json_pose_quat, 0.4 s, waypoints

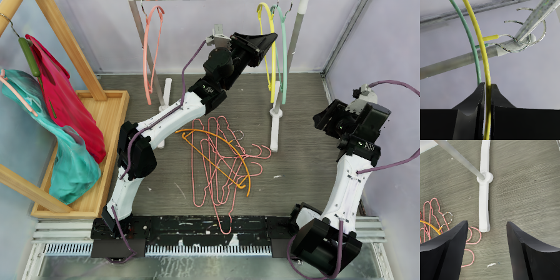R 291 -377 258, 88 2 -47, -16 -93 -34, 49. L 437 -186 459, 76 -59 28, -29 7 95, 6. Camera -169 -21 941, 49 1 -87, 0 -100 -1
{"right": {"position": [0.291, -0.377, 0.258], "rotation": [0.109, -0.841, 0.159, -0.506], "gripper": 0.049}, "left": {"position": [0.437, -0.186, 0.459], "rotation": [0.696, 0.554, 0.231, 0.395], "gripper": 0.006}}

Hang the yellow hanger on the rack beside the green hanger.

{"right": {"rotation": [0.110, -0.842, 0.156, -0.505], "gripper": 0.050}, "left": {"position": [0.439, -0.187, 0.451], "rotation": [0.702, 0.552, 0.226, 0.388], "gripper": 0.000}}
